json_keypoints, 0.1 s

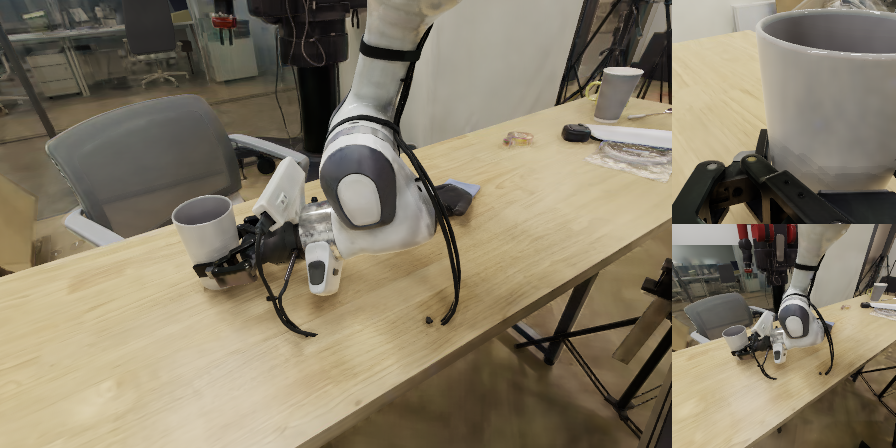R 676 73 47, 74 63 -24, 65 -76 0, 75. Camera 203 207 391, 63 -53 -56, -67 -74 -6
{"arm": {"points": [587.3, -3.0, 75.3, 644.8, 109.0, 46.7, 706.8, 36.4, 46.4]}}

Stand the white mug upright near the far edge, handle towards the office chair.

{"arm": {"points": [578.1, -4.1, 77.1, 647.8, 91.4, 42.2, 684.1, 48.1, 42.1]}}
